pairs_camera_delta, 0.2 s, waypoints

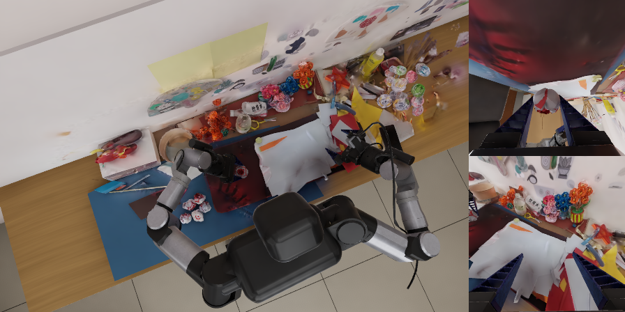R 421 -67 1350, -59 -45 67, 67 -74 10, 103. L 30 69 1418, 61 22 76, 11 -98 19, 51. Camera 1488, 0 -17 -99

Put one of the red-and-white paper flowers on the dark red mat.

L: position x=+34 y=-21 z=+13 rotation rx=-3.1 ry=-1.8 rz=-7.8 grip=-2
